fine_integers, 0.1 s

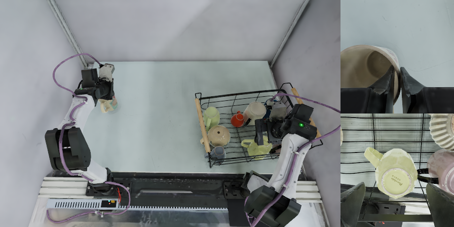R 181 -370 168, 49 8 -87, 15 -99 0, 85. L 418 319 156, 72 -16 -67, -23 -97 -2, 7. Camera -174 -3 966, 51 4 -86, 2 -100 -3
18090,-37009,16794,-29889,-2185,-7941,8460,41794,31876,15646,27849,-3456,12407,693

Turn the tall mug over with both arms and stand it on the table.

18045,-36990,15867,-29869,-2331,-8161,8460,41805,31953,15427,27873,-3461,12372,0
